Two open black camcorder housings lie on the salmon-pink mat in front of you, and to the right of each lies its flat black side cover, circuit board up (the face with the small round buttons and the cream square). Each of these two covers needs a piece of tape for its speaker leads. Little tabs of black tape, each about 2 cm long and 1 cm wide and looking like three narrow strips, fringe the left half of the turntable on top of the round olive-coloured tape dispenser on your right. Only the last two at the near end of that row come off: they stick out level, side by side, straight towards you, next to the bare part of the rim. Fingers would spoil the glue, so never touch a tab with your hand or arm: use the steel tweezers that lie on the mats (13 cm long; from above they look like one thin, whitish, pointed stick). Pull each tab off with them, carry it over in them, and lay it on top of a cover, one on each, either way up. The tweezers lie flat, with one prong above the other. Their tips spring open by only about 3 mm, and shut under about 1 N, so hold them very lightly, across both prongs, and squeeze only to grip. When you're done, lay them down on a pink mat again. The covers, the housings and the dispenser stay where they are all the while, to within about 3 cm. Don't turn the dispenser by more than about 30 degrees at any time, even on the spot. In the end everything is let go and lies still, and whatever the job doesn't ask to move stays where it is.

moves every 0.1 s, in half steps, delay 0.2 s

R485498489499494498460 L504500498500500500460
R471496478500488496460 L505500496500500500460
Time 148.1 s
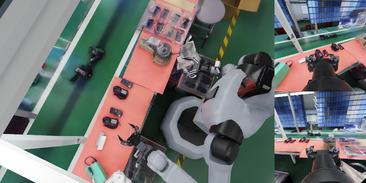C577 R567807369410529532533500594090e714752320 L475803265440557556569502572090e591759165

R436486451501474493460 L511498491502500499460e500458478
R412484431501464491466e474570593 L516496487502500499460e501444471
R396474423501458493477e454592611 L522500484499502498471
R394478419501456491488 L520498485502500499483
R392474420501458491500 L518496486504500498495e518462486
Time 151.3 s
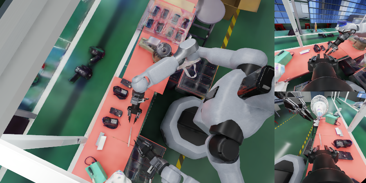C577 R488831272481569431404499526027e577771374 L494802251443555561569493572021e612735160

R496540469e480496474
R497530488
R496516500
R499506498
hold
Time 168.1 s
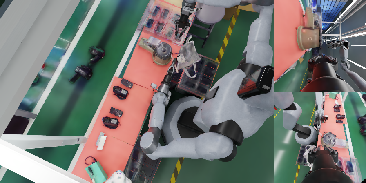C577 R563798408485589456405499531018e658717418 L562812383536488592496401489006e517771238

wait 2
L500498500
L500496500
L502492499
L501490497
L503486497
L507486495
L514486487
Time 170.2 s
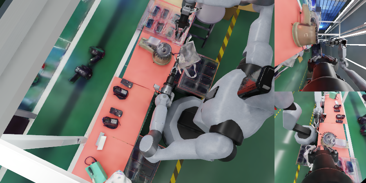C577 R563798408485589456405499530018e658717418 L566808379536488592496401488005e516770234

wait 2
L491498484499498498496
L480494469497496499496
L456490436490490498496
L439484413487486495496
L415494412481480491496e510460381
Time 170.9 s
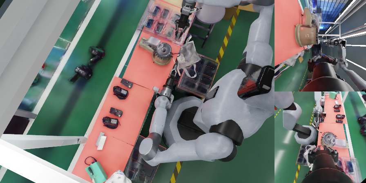C577 R563798408485589456405499530018e658717418 L564808374534490593495401491005e516768228

L403506426477476488496e519464392
L388514441476472489496
L386522451473470488496
L381522455471470488496
L381522455472470490496e520474446
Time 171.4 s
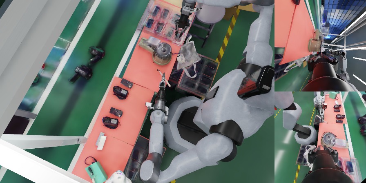C577 R563798408485589456405499530018e658717418 L539812355514508599486401510005e518757204

L380522458475470491496e524484453
L382524457476470489496
L391532473482480493496
L399534488490488498496e508520503
L407546500496494500496e511542515
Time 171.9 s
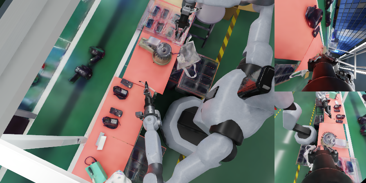C577 R563798408485589456405499530018e658717418 L508821342490534594470409530005e521752194

L415550505
L435544510
L451534512
L471518512e513534514
L477508508e519534505
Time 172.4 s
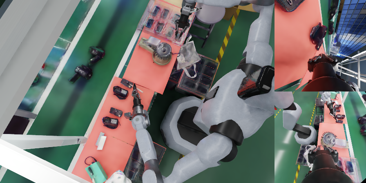C577 R563798408485589456405499530018e658717418 L493832343488536593469410531005e522757197

L488502503
L493498503
L497498503
L496498502
L496498502
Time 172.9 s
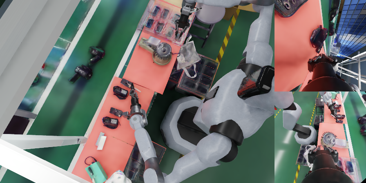C577 R563798408485589456405499530018e658717418 L489834344488536593469410531005e524762199

L496498502
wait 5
L503498501500500500514
L506500499
L506500499
L504502498500500500493e516518496
L502502499500500500491e516516496
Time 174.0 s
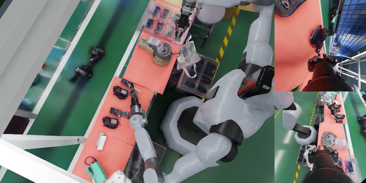C577 R563798408485589456405499530018e658717418 L490833345488536593469410531016e524762199

L501500502502498499494
L503500497
L506500493
L511500491
L514502492
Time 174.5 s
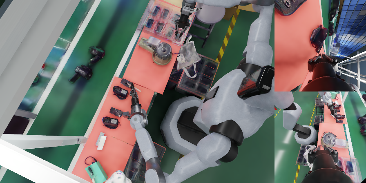C577 R563798408485589456405499530018e658717418 L490833344487535593469410530007e526765198

L514502492e521514487
L513502490e525516487
L513490490
L518482490
L518476486
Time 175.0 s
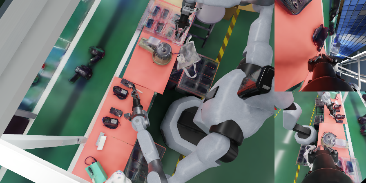C577 R563798408485589456405499530018e658717418 L493833342487535593469410530007e529765195

L520470485
L513480490e516502482
L506490498e516510491
hold
hold
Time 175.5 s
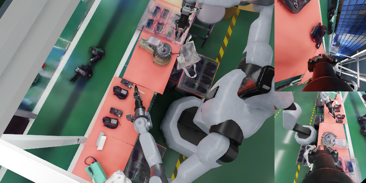C577 R563798408485589456405499530018e658717418 L496829339487536593469410530007e531763191

L504498500
L504500500
hold
hold
hold
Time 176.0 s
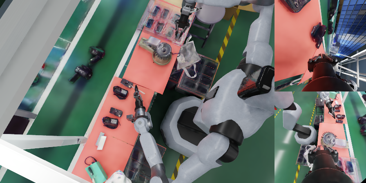C577 R563798408485589456405499530018e658717418 L496829340487535593469410530007e532764191

L515488500500500500493
L530476500500500500493
L568456506503504501500
L596442511507508501500
L624452532518520506500e531522491
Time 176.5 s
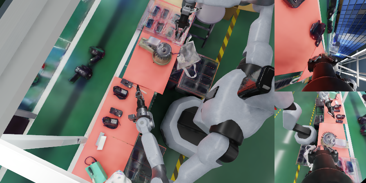C577 R563798408485589456405499530018e658717418 L501825340487535593470410530005e533764190

L632470546526528511496e533548510
L630482551530528509496
L622486548528528510496
L625490549527530508496
L625490549528530510496
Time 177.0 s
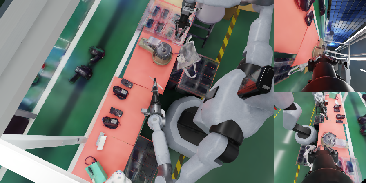C577 R563798408485589456405499530018e658717418 L531814350505515599483403516005e538771191

L623492554526528511496e527562563
L618494559525528509496e529564573
L599500580522520506496
L583514597515514505496
L546512589508510503496
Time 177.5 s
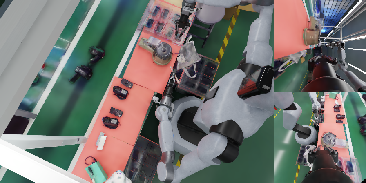C577 R563798408485589456405499530018e658717418 L563810365530492595494400494005e543785207

L510512570503506503496
L484512539
L485508517
L490508502
L496502502
